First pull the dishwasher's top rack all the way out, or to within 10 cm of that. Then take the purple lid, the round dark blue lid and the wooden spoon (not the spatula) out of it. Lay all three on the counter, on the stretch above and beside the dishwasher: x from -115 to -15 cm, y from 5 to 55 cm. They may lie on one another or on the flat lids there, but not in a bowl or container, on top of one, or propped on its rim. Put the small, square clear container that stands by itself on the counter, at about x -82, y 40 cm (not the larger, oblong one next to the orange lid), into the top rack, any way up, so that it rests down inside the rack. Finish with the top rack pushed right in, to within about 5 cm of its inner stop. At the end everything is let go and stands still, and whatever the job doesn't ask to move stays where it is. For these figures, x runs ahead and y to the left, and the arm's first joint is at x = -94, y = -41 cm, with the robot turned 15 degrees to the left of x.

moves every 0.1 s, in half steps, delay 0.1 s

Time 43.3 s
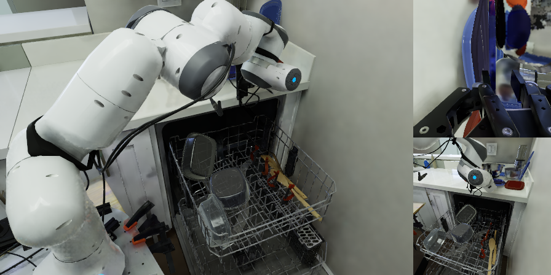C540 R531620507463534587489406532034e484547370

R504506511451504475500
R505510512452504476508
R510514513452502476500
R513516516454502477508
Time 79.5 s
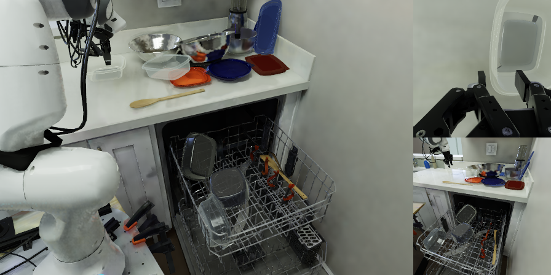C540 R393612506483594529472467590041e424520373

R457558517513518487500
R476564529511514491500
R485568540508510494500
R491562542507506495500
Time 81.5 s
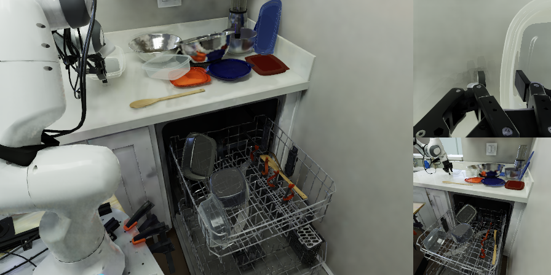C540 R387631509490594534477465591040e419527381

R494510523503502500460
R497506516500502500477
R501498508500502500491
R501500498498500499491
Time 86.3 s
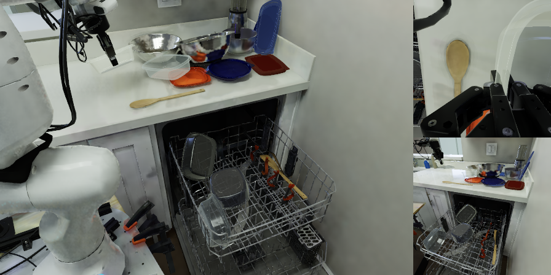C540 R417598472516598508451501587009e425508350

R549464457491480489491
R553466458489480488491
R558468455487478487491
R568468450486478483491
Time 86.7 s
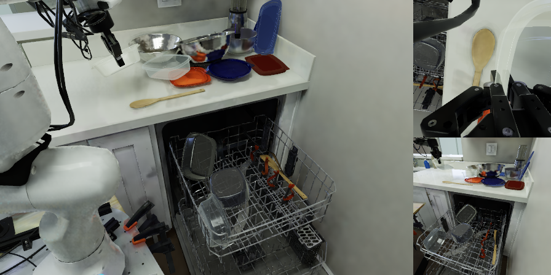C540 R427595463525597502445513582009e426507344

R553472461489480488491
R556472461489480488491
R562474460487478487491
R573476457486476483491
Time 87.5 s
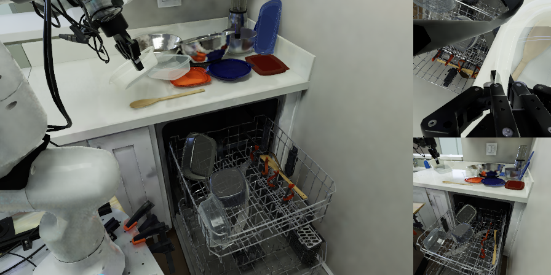C540 R446593450539592493438532571009e428506337

R560484472487480487491
R562484473487480487491
R566484471486478486491
R578484466484478484491
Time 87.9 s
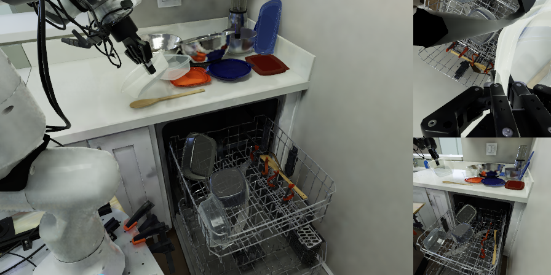C540 R456594444548587489436543564009e429505334

R562484473488480490491
R564484473486480488491
R568484471487478487491
R577484468484478484491
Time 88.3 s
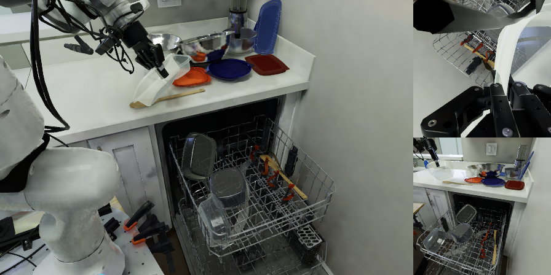C540 R467594438555582486436553556009e429505332

R560484478489480488491
R563486477489480488491
R568484478487478487491
R577486473486476486491
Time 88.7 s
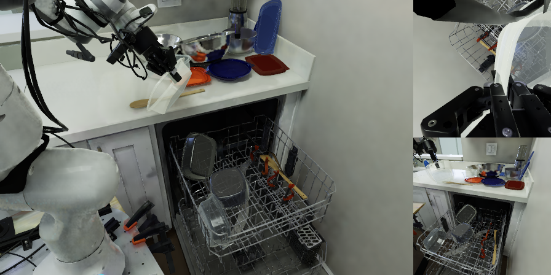C540 R478595432563576483438563547009e430505329

R562486482489480491491
R564488480489478491491
R569486480489478488491
R577486476486476486491
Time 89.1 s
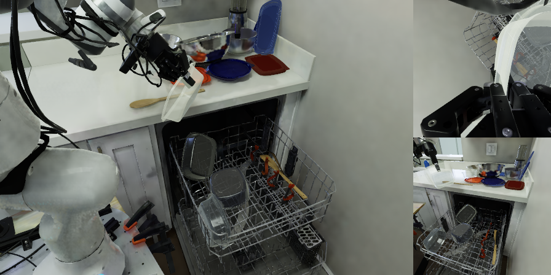C540 R489596427570569483440570537009e430505327

R562486482489480488491
R564490483489478491491
R569490482488478490491
R581492481487476487491
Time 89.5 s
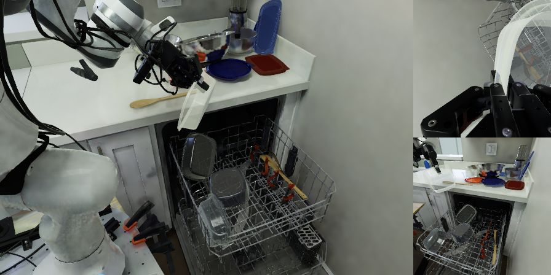C540 R499597422577562484443577528009e430505325

R565490484489480491491
R566496487491480492491
R571498489491478492491
R583500488491476489491
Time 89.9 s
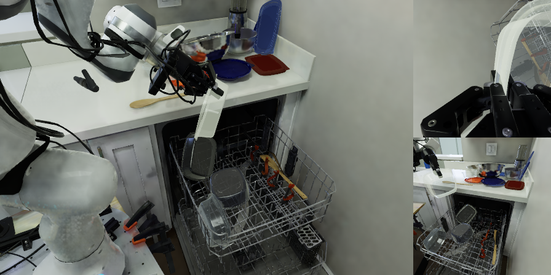C540 R510599417582556487446582519009e431505323

R567498491491480492491
R569504492492480494491
R572508501491480492491
R584516502491478492491e507500529
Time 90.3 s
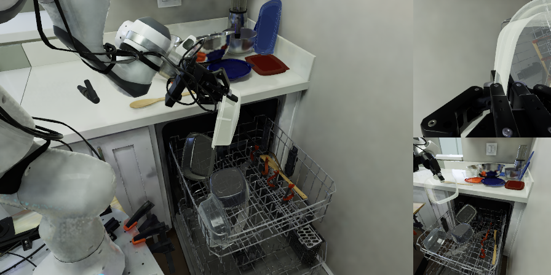C540 R520602414585552492449586510009e432505323

R571514505492484494491
R576524509494484495491
R581532516497484495491
R590542518497482495491
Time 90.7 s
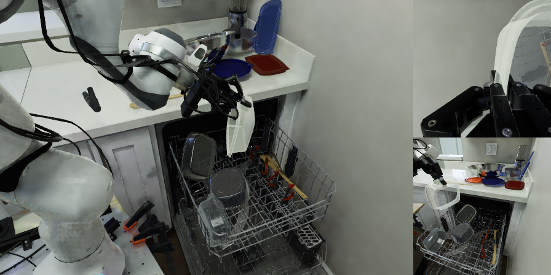C540 R530606411588548498452588503009e433505324

R577534517497488497491
R583536522497488497491
R590536533498486496491
R600542537500482497491
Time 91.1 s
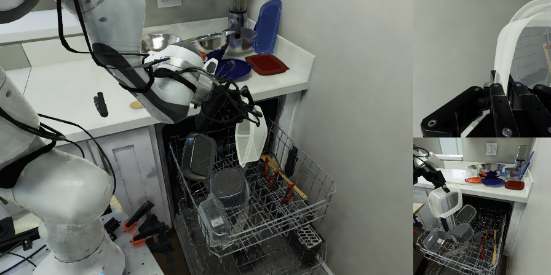C540 R538613409588547504453588498009e437505330

R588538535500486497491
R592544533498486499491
R594546537498486499491
R600552539498484499491
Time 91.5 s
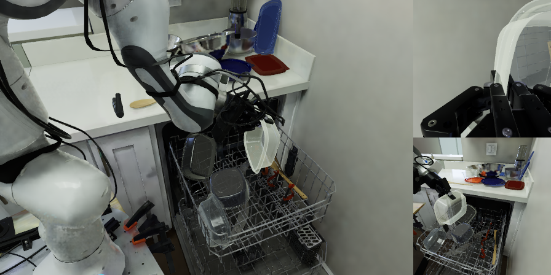C540 R547620409588546511454589494009e442507338

R588542535498488499491
R590550533498488499491
R588558535500486500491
R593566536500484500491
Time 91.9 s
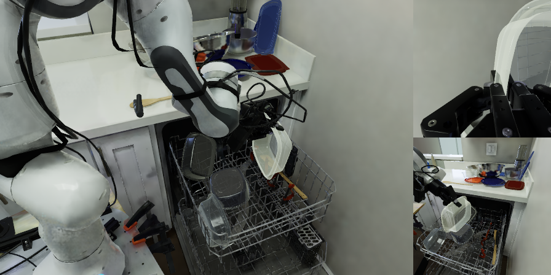C540 R556627410587546517455589491009e448510347

R581556531499488502491
R578564531499490502491
R574572533500490500491
R573582535500488500491
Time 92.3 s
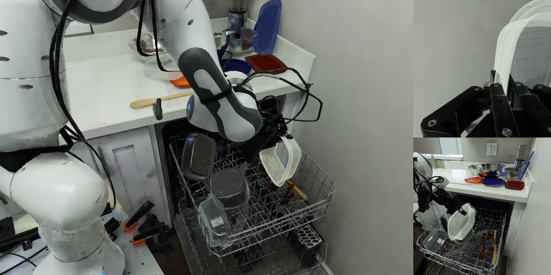C540 R564635411586546522455589488009e455515355

R562570531500492500491
R558576530498494499491
R554574532
R550572531501494498491e563558534
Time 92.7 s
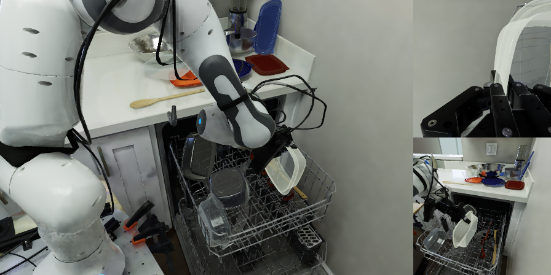C540 R569646411585547524455588486009e462522362

R545566530503494497491e562556526
R543552526
R540542523
R536534525
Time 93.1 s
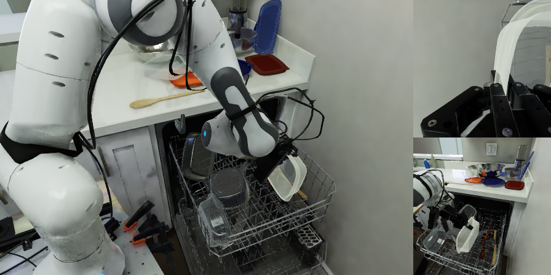C540 R572655411584547526455588485009e468527365

R532530527
R529528527
R528526526
R529526524
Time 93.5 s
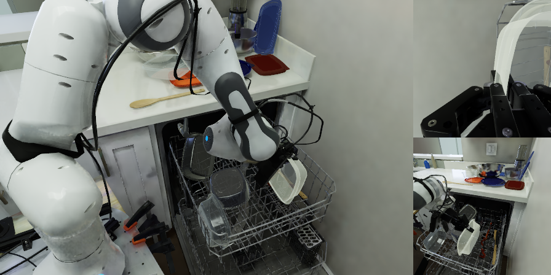C540 R573659411584547526455588485009e470529367

R529526524
R530524523
R528518523e531526500
R528514523e528522497
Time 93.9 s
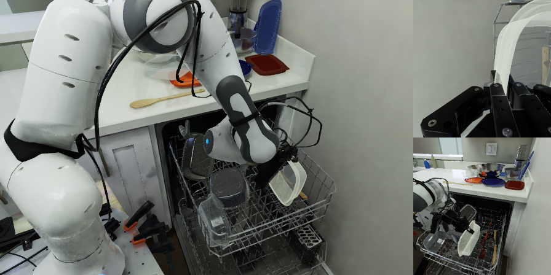C540 R573662412584547526455588485009e471531368

R528510523
R527506520
R527504520
R526506522
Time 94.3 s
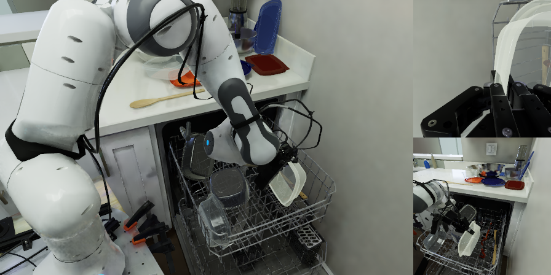C540 R573662412584547527455588486008e473532367

R523506519
R518508513
R510506506
R504502501
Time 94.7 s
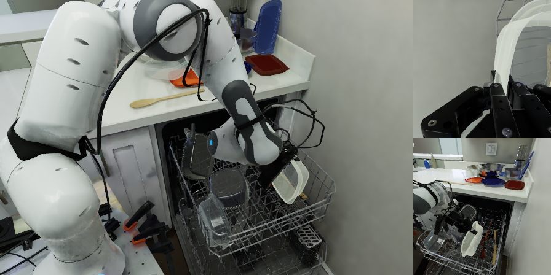C540 R576663414584546527456589486008e474533368

hold
R496494499
R496494499
R496494499
R496494499
R496494499
R496494499
R496494499
R496494499
R497494497
R497494497
R497494497
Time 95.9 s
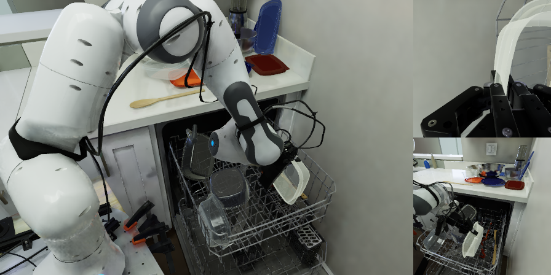C540 R577664415585546527457589485008e475534368

R495496496
R495498496
R495500496
R495500496
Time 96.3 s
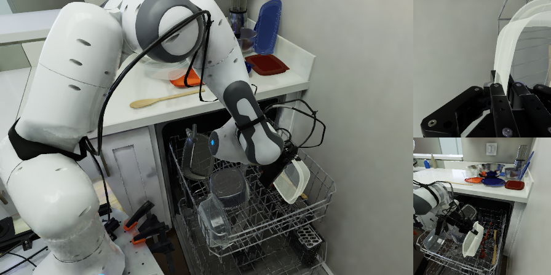C540 R577663415585546528457589486008e475534368

R497500497
hold
hold
hold
